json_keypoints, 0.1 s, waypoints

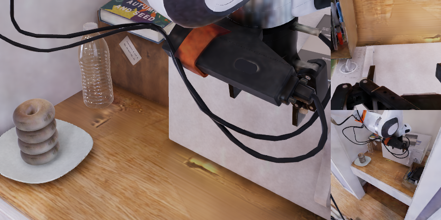R 637 -117 266, 30 1 -95, 7 100 3, 88. Camera 117 -334 641, 66 48 -57, 59 -81 0
{"arm": {"points": [600.6, -117.9, 380.1, 633.0, -171.2, 264.2, 640.1, -63.5, 267.0]}}

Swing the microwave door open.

{"arm": {"points": [620.3, -142.3, 374.9, 656.7, -196.4, 260.6, 662.8, -88.6, 262.5]}}
